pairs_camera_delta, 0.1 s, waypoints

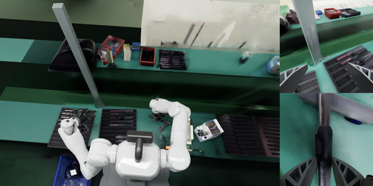R 152 237 1499, 8 56 82, -43 77 -48, 26. L -400 151 1290, 36 -32 88, 90 38 -22, 90. Camera 1423, 2 -52 -85

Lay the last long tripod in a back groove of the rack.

R: position x=-26 y=-19 z=-50 rotation rx=+0.7 ry=+3.3 rz=+7.1 grip=-25
